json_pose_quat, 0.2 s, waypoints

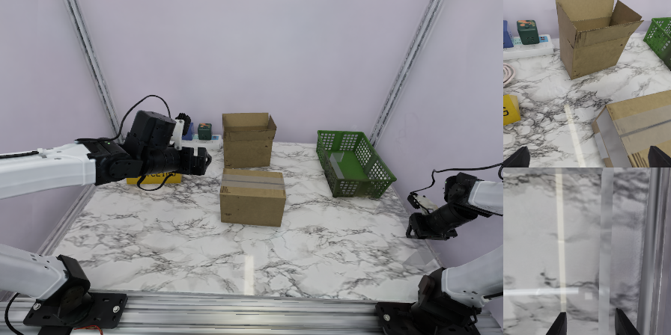R 228 -492 38, 27 2 -96, 1 -100 -1, 37. L 311 176 231, 77 -36 -52, -32 -93 18, 90. Camera -207 31 640, 77 -2 -64, 1 -100 5
{"right": {"position": [0.228, -0.492, 0.038], "rotation": [0.008, -0.991, -0.005, -0.137], "gripper": 0.037}, "left": {"position": [0.311, 0.176, 0.231], "rotation": [0.156, 0.866, -0.099, 0.465], "gripper": 0.090}}

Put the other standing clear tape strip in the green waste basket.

{"right": {"position": [0.238, -0.498, 0.032], "rotation": [-0.001, -0.989, -0.002, -0.151], "gripper": 0.000}, "left": {"position": [0.311, 0.176, 0.232]}}
